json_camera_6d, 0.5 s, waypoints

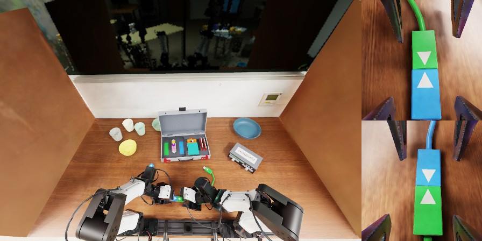R 20 435 759, -72 43 54, 8 -73 68, 51. L -56 426 771, 73 52 44, -14 74 -66, 52. Camera 878, -2 -68 -74
{"right": {"position": [0.020, 0.435, 0.759], "rotation": [-0.685, -0.537, -0.491, 0.083, -0.728, 0.680], "gripper": 0.051}, "left": {"position": [-0.056, 0.426, 0.771], "rotation": [0.667, -0.422, -0.614, -0.135, 0.742, -0.657], "gripper": 0.052}}

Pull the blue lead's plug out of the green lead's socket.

{"right": {"position": [0.018, 0.436, 0.768], "rotation": [-0.693, -0.541, -0.476, 0.110, -0.732, 0.672], "gripper": 0.052}, "left": {"position": [-0.056, 0.431, 0.776], "rotation": [0.688, -0.428, -0.586, -0.121, 0.728, -0.675], "gripper": 0.052}}
